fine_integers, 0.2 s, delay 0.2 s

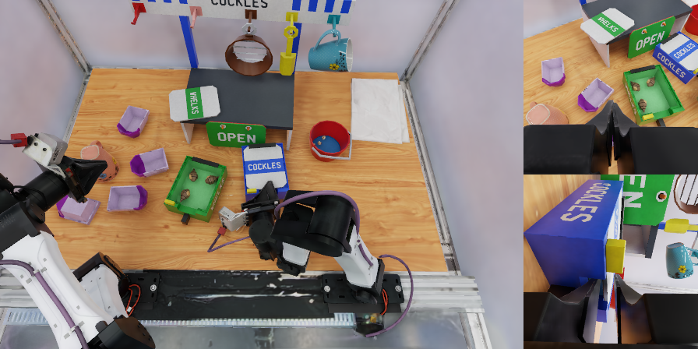R 261 -68 52, 97 21 -14, 14 2 99, 16. L 215 294 260, 84 -50 -22, -52 -86 -1, 0. Camera -112 -39 855, 46 -1 -89, 0 -100 2
26075,-6760,5234,12002,14797,12921,1606,21466,29407,25987,21381,-6021,17214,0

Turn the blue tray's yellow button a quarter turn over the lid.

23717,-7457,5677,12064,14662,12769,1678,21466,29411,26001,21383,-6026,17220,0
